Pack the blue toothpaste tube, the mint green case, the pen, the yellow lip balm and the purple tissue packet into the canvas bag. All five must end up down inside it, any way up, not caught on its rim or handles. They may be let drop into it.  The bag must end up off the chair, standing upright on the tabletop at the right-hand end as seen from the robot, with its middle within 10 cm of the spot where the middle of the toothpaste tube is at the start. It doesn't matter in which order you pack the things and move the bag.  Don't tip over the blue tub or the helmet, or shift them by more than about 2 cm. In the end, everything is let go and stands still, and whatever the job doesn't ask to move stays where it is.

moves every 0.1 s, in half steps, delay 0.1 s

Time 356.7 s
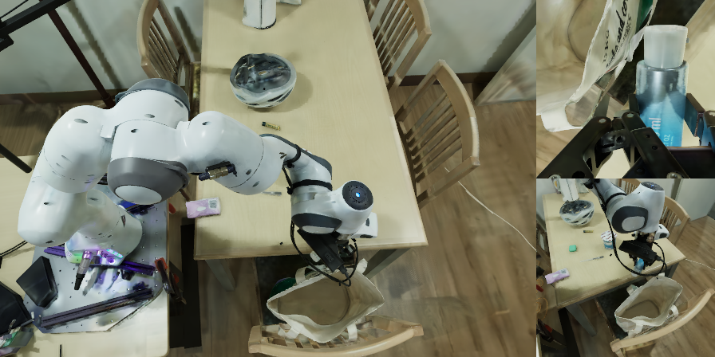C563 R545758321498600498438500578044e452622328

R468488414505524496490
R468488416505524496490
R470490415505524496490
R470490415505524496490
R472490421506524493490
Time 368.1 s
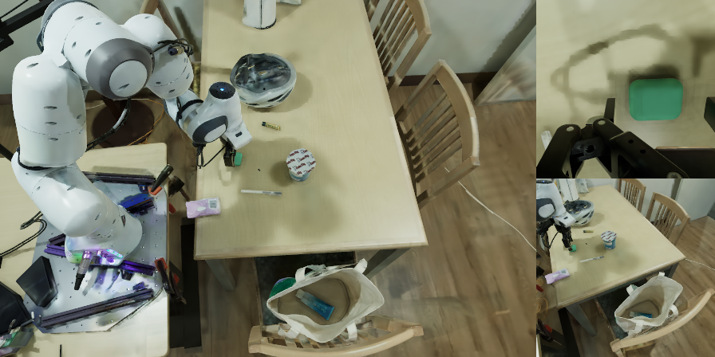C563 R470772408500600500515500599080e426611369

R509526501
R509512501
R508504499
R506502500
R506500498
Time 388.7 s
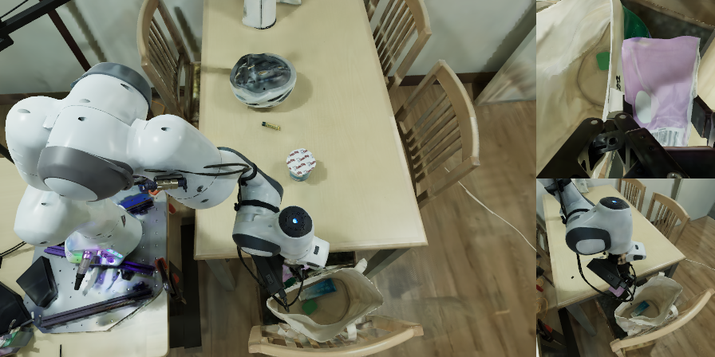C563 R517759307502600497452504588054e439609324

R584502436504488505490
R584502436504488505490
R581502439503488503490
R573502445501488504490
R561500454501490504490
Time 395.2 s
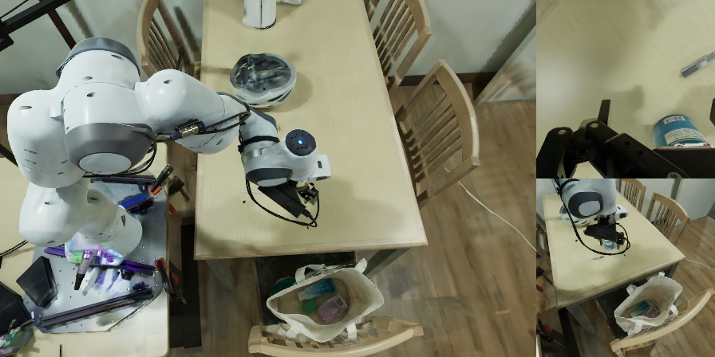C563 R520753364503600509420497560088e437608336

R482488594503496492500
R483488593503496492500
R483490593504496494500
R483490593504496494500
R485490592504496494500
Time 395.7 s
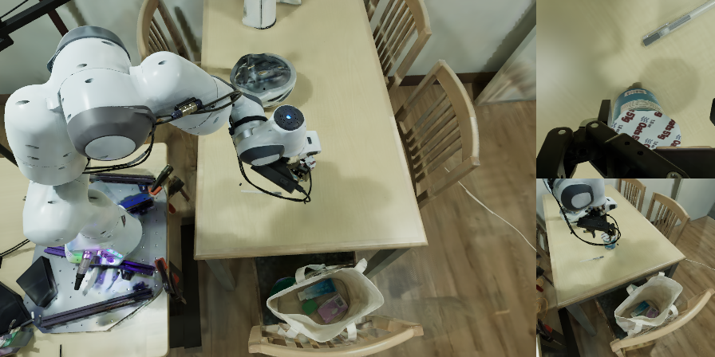C563 R515751380503599511417497555088e435607340

R486490594505498491500
R487490596505496491500
R487490596503496492500
R487490596504496494500
R489488597504496494500
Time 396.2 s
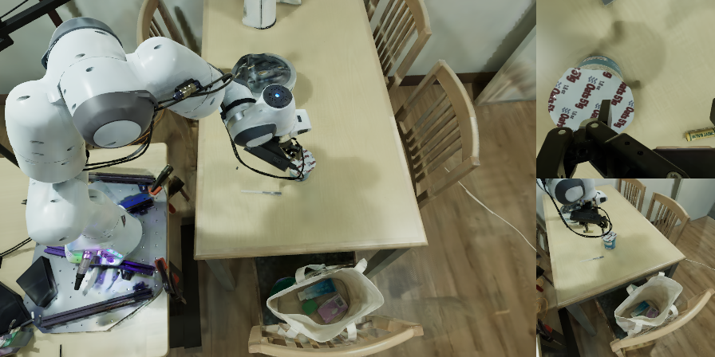C563 R509750399504599514413497550088e434607346

R494488597503496492500
R495490599503496492500
R495492601503494492500
R496494603503494492500
R499502604506494493500
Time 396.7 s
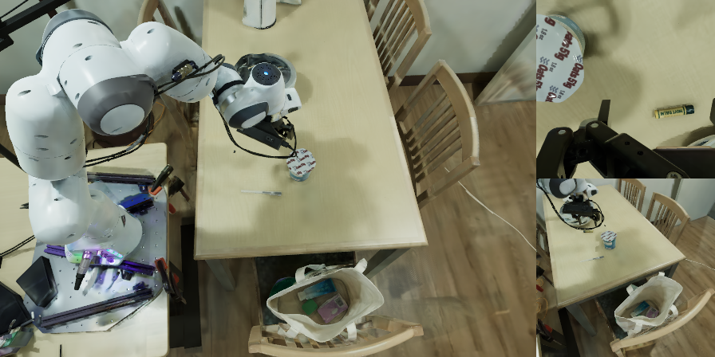C563 R503747415505599516411498545088e432607351

R499512606506494493500
R501522605504494494500
R508546600504496494500
R514566594505496496500
R522580582505496496500
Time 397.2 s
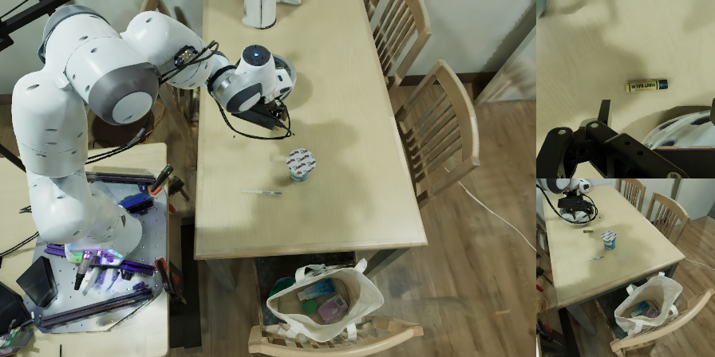C563 R498747432506598518408498539088e432609357

R528572560504498494500
R533570545504500494500
R533564534502500495500
R533558530502502495500
R533554528502502495500
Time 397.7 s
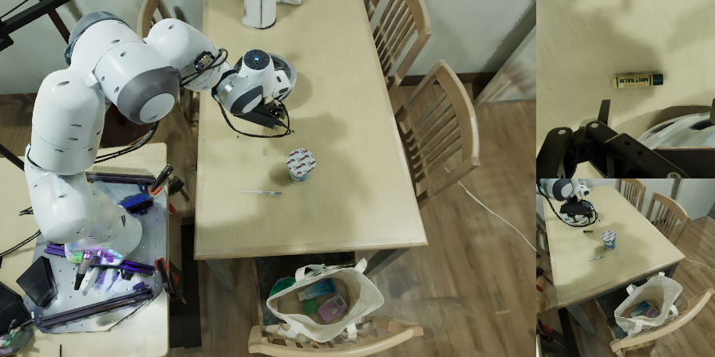C563 R498757439505598520407498536088e438616362

R530548527501502493500
R527544524501502493500
R526540522500502494500
R526538522
R526538522
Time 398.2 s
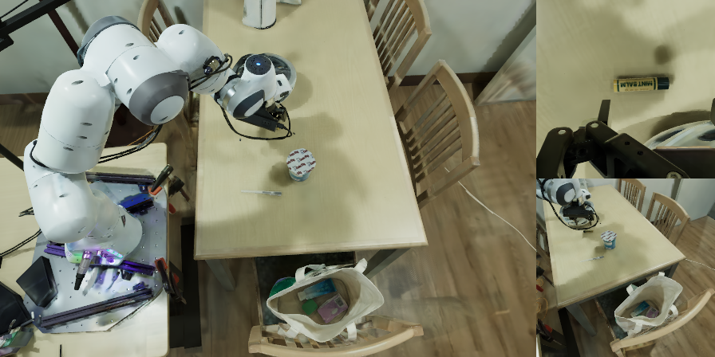C563 R499762441505598520406498535088e441620365

R525536520502502495500
R525532518502502495500
R524526516502502495500
R523522514502502495500
R523518514500502494500
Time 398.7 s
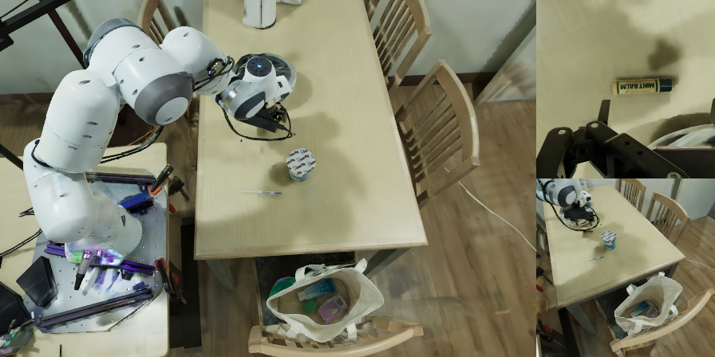C563 R499765442505598521406498535088e442623366

R522518513500502494500
R522518513
R518518512
R512514508
R507508506
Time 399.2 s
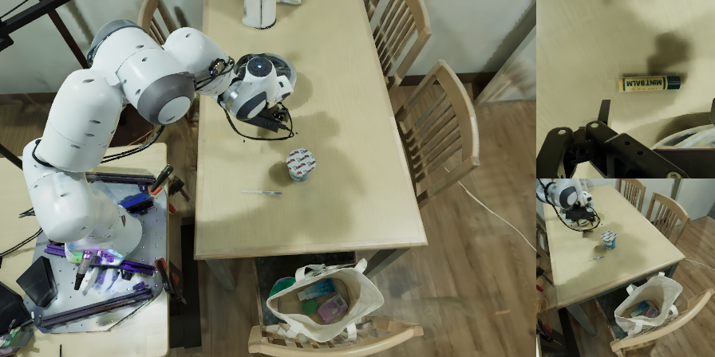C563 R501766443507598520406500535088e442624367

R503502503
hold
R499494498
R499496496
R498496494
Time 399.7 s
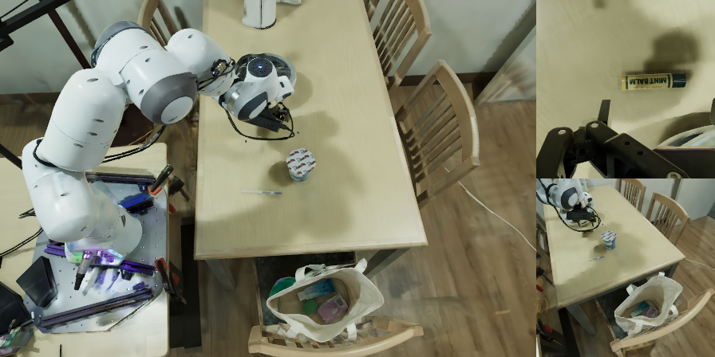C563 R502767444508597521407500536088e443626368

R496496495
R496496495
R496496495
R496496495
R496496495
R498518501501494502500
R500540504501490502500
R500556504501490502500
R502568506501492502500
R507562508503494501500
R513550510504494499500
R515534511504496499500
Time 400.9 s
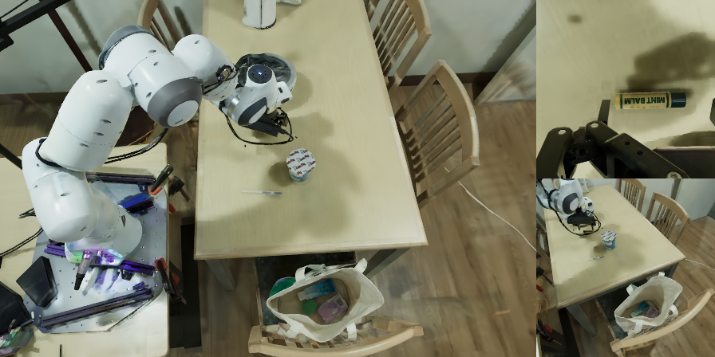C563 R500774443507598520406500533088e445629369

R515524511
R515516511
R513512510
R513512510
R510514509
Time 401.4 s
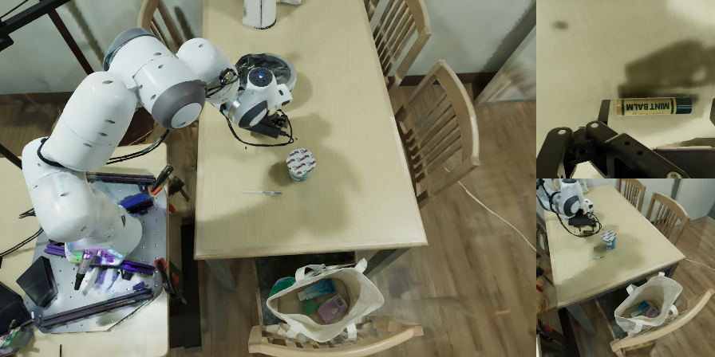C563 R501776443507598520406500533088e446632370

R509512507502496499460
R507510506502498499460
R503506503502498499460
R503502501500500500460
R500500500500500500460
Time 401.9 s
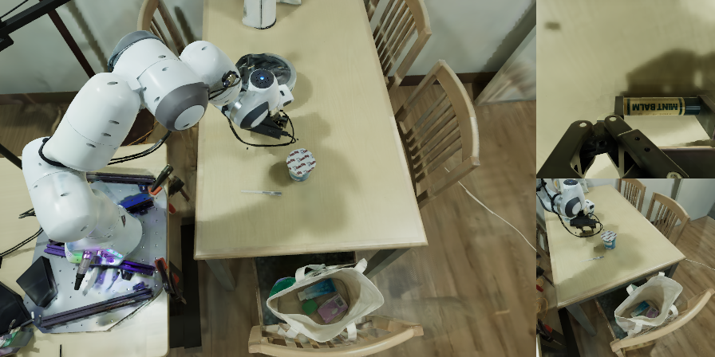C563 R502778445507597521405500531067e447634371

R497500499501500502460
R497500499501500502460
hold
R496500500
R496500500
R494500500
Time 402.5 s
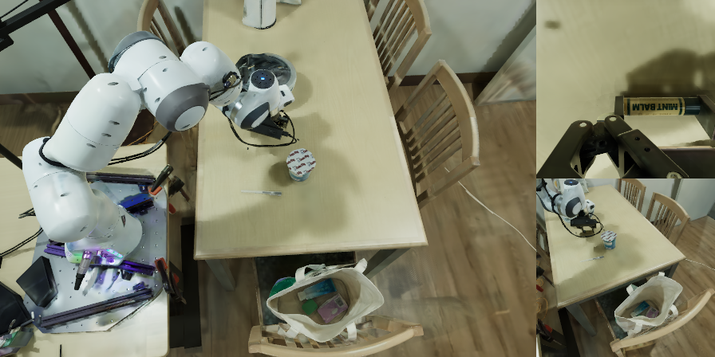C563 R503778444507597522405500531067e447634370

R493458494
R490416487
R489376478496504501490
R485346467494508502490
R480334450493512503490
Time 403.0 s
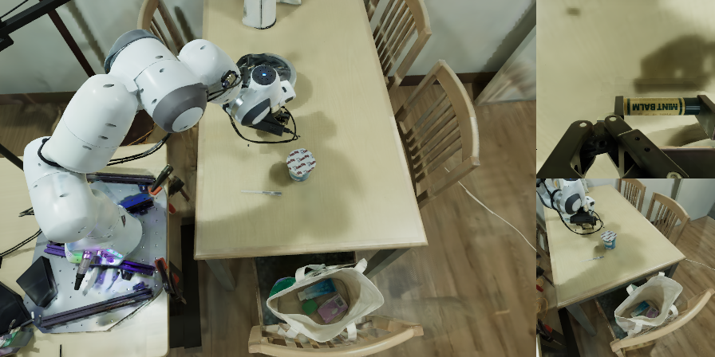C563 R504771445507597523405500532067e446630367

R476334434491516506490
R478370412491518506490
R484406395491518506490
R487438393493518505490
R491468392493516505490
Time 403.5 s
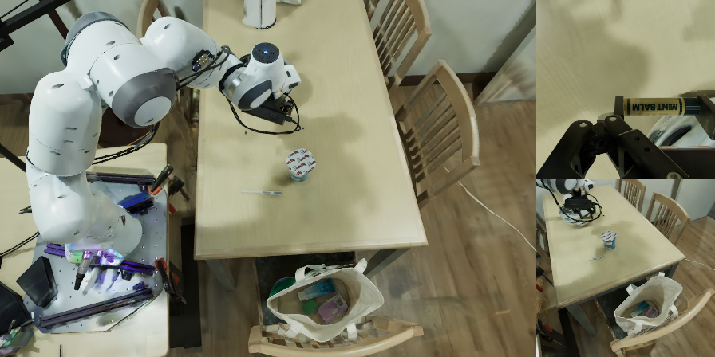C563 R506748436508598520407500538067e437614359

R495484392495514504490
R498490397495512504490
R500492397495512504490
R504490397497512503490
R505490401497512503490
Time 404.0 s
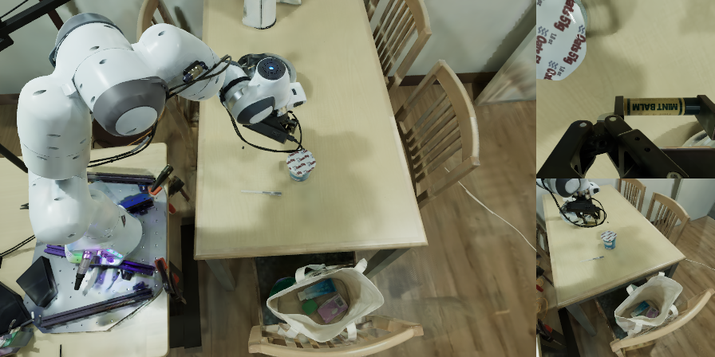C563 R508748418506598516411498545067e435610352

R507488400496512501490
R508488397496512501490
R507488400496512501490
R507490400496514501490
R508490397496514501490
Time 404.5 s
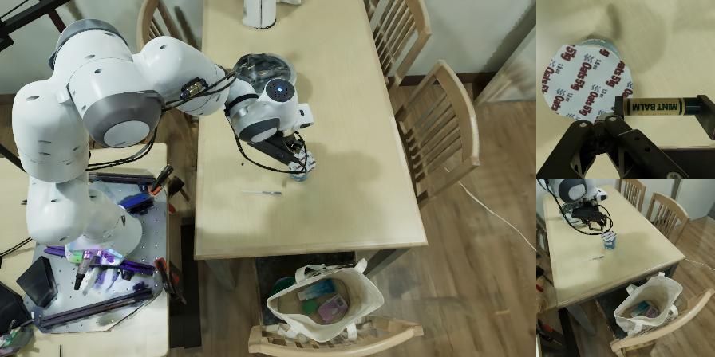C563 R512750402505599514413497550067e436608347

R508490402496512501490
R508490402496512501490
R509490399496512501490
R507488405496512501490
R508488402496514501490
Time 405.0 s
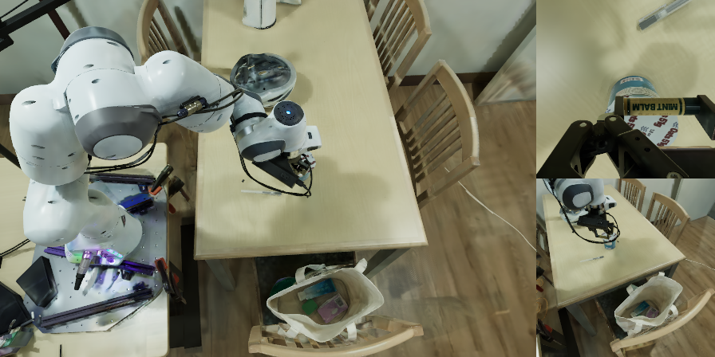C563 R517752383505599512417497556067e437608341

R508488402496514501490
R507490405496512501490
R507490405497512503490
R506492403497512503490
R508492406497512503490
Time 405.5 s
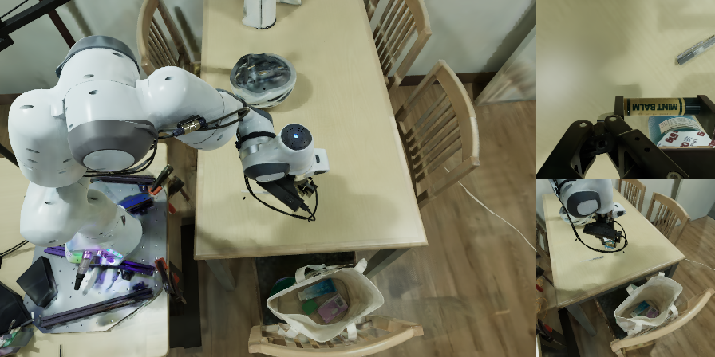C563 R521753366505599510421498562067e438608336

R510494408497512503490
R512496407497514503490
R514496412497514503490
R518498411497514503490
R523500411498512505490
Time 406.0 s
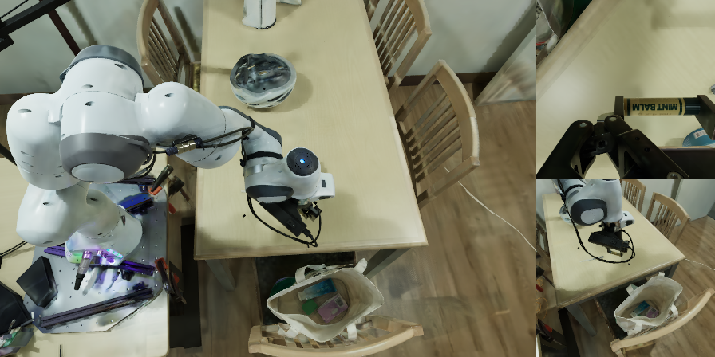C563 R524754348505600507426499567067e438608331

R525502412498512505490
R527504412498512505490
R528506409497512503490
R528506413497512503490
R527506412497512503490
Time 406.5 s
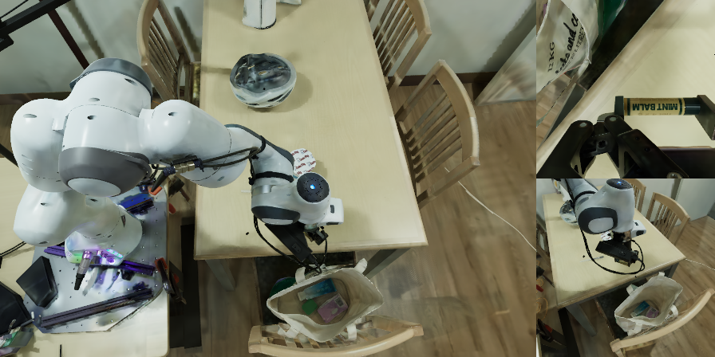C563 R527755331504600505431499572067e440610326

R529506411497512503490
R529504411497512503490
R530504408498512505490
R530506408498512505490
R531506410497512503490
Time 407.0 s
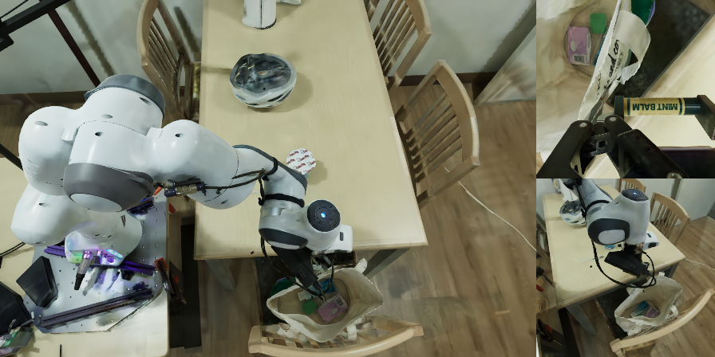C563 R531757314502600503436499577067e444614322

R531506410497512503490
R531506410497512503490
R529504415497512503490
R525502438499508503490
R522500448499508503490
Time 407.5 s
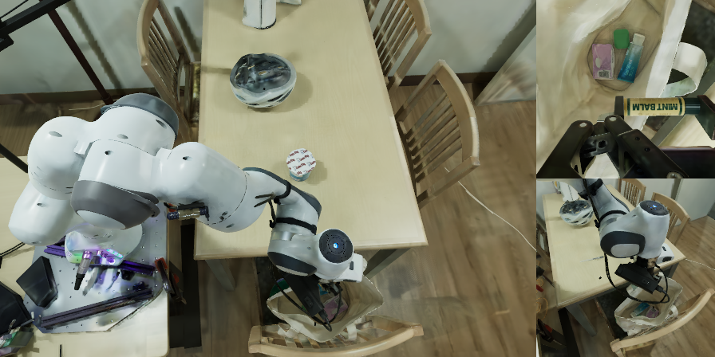C563 R535759299501600501441500580067e447618317

R520498458499506503490
R518496458499506503490
R517496461499506503490
R514496466
R512496471
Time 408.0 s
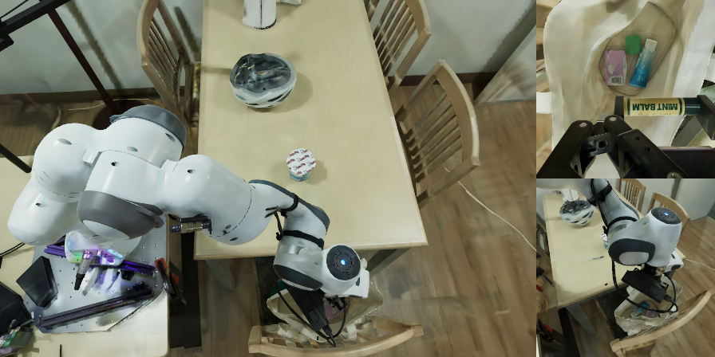C563 R538760290501600501443500582067e449621314

R512494476
R511494478499504503490
R510492477
R509492479
R509492484
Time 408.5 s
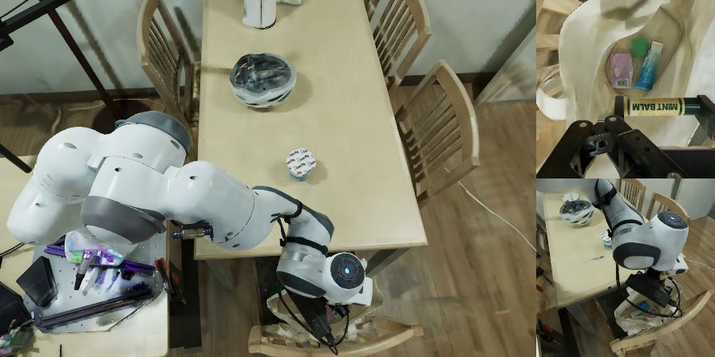C563 R539761286500600500444500583067e450623312

R506492489
R504492494
R503490497
R503490497
R503490497
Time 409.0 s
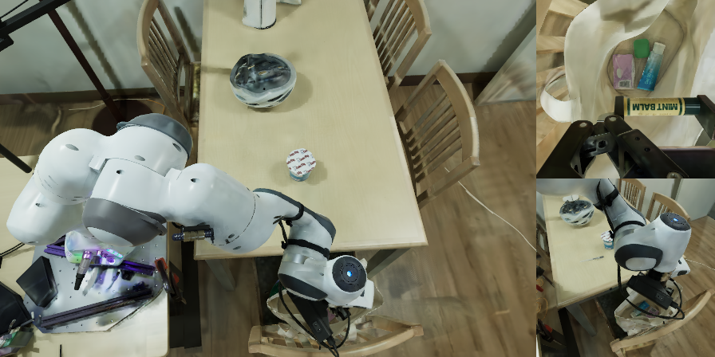C563 R540761285500600500445500583067e450624312

R502492499
R501496502
R500498504
R499498503
hold
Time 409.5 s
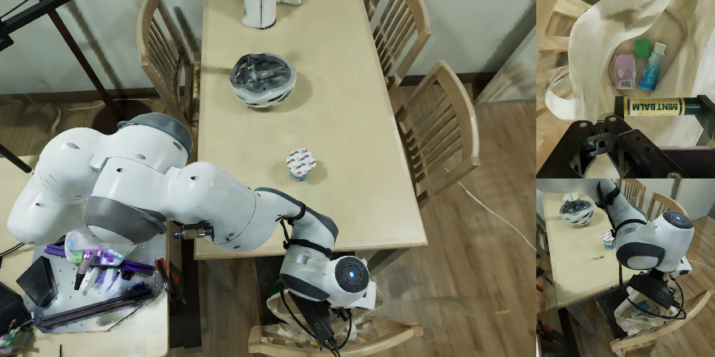C563 R540760284499600500445500584067e450624312

hold
hold
hold
R498498501500502500522
R498498501500502500522
R498498501500502500522
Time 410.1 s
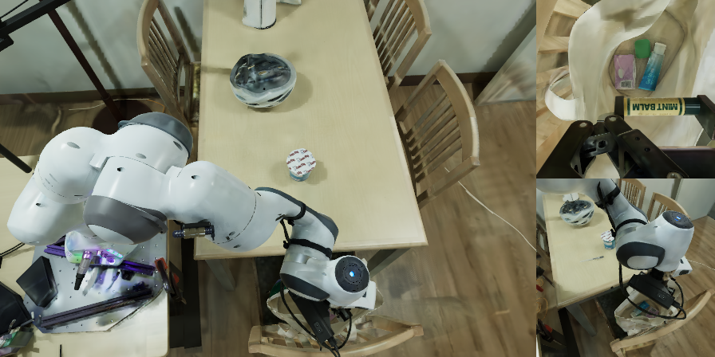C563 R540760284499600500445500584067e451624313

R498498501500502500514
R498498501500502500505
hold
hold
hold
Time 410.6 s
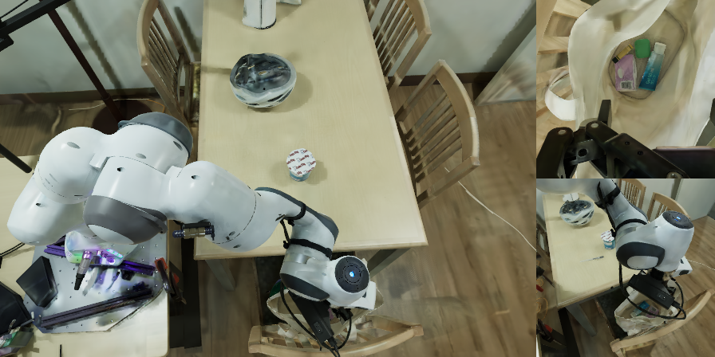C563 R540760284499600500446500584088e451624313

hold
hold
hold
hold
R483500528500502500464
